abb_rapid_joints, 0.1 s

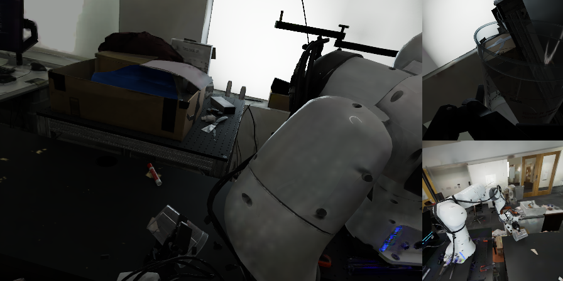R joints 50 73 -10 -82 -49 76 93, 475 107 107, 5 -100 6, 49 -3 -87, 80. Camera 397 576 566, 6 -90 -44, -98 -14 16
MoveAbsJ [49.8,73.5,-10.3,-81.6,-48.7,76.1,93.0], vmax, fine, tool0;
g_MoveTo 79.8;

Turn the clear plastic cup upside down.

MoveAbsJ [54.3,73.9,-15.8,-83.9,-45.2,80.6,129.5], vmax, fine, tool0;
g_MoveTo 79.9;
